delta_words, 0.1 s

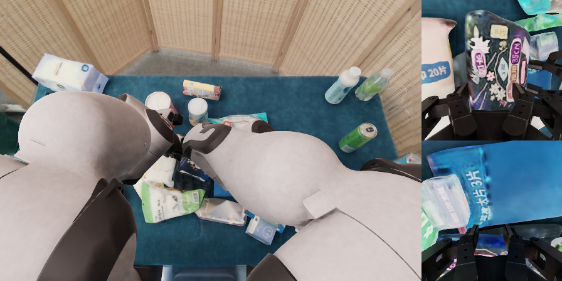R 32 817 247, -30 95 6, -19 0 -98, 36. L -64 801 264, 46 88 -11, 87 -48 -16, 62. Camera 851, 2 93 38, 100 -2 0

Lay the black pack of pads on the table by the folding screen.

R left 7 up 17 away 1 tipleft 1 open 1 L right 11 up 14 near 3 tipright 1 close 1
